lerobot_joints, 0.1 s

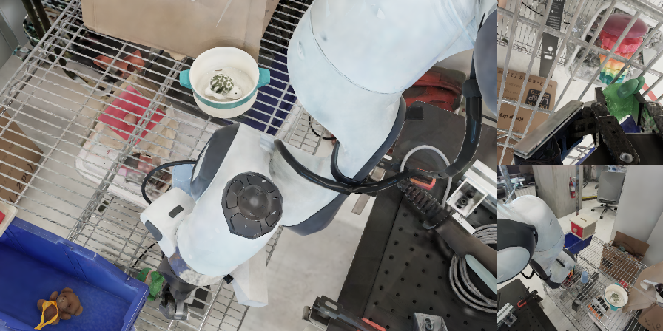R joints -2 51 11 -108 -97 181 72, 589 214 10, 35 19 -91, -48 88 0, 30. Camera 371 351 848, 20 -41 -89, -90 -45 0
{"j1.pos": -1.9, "j2.pos": 51.2, "j3.pos": 11.4, "j4.pos": -107.9, "j5.pos": -97.3, "j6.pos": 180.7, "j7.pos": 72.4, "grip.pos": 33}

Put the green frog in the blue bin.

{"j1.pos": -2.0, "j2.pos": 50.7, "j3.pos": 11.3, "j4.pos": -108.3, "j5.pos": -97.3, "j6.pos": 180.8, "j7.pos": 72.4, "grip.pos": 0}
